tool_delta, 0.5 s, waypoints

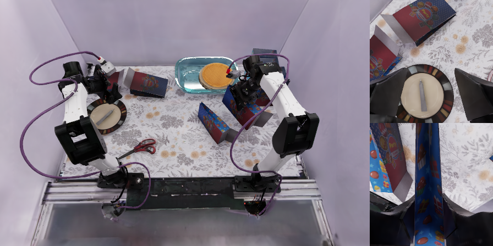R 265 762 525, -21 95 21, 79 4 61, 35. L -307 735 588, 56 56 62, 70 8 -71, 86. Camera 942, 1 87 49, 100 -1 0

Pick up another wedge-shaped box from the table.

R519456433512517479465 L542578488476512508498
